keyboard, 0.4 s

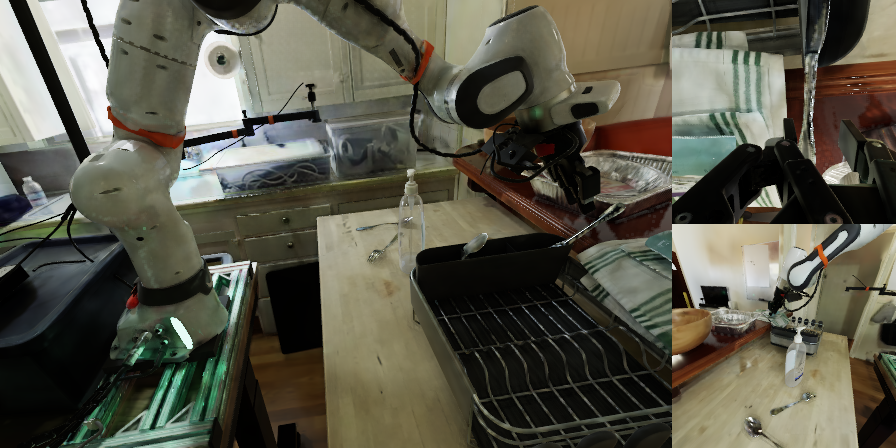R 417 275 553, 45 89 -4, 7 1 100, 35. Camera 514, -5 44 90, 99 10 0

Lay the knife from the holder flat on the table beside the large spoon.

> d7 f22
